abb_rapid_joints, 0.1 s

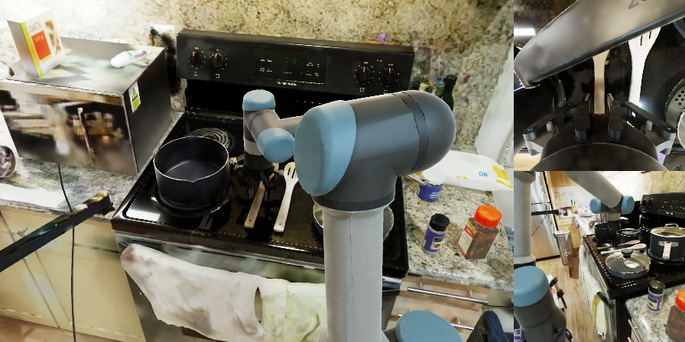R joints -151 -73 104 -121 -90 29, 424 391 23, -1 0 -100, 0 -100 0, 35. Camera -450 209 806, 77 16 -62, 21 -98 0
MoveAbsJ [-150.8,-72.6,104.1,-121.3,-89.9,29.4], vmax, fine, tool0;
g_MoveTo 34.9;

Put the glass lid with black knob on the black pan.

MoveAbsJ [-151.3,-75.8,101.8,-115.8,-89.9,28.8], vmax, fine, tool0;
g_MoveTo 35.0;
